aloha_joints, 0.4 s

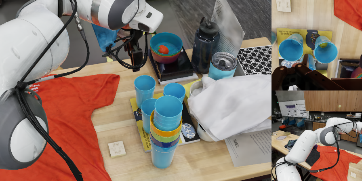R joints -23 42 -25 -65 17 109 43, 478 597 253, 4 4 -100, -1 100 4, 88. Camera 284 -121 983, 18 62 -76, 96 -28 0
[-0.395, 0.739, -0.443, -1.129, 0.298, 1.895, 0.745, 0.99]

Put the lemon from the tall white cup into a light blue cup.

done
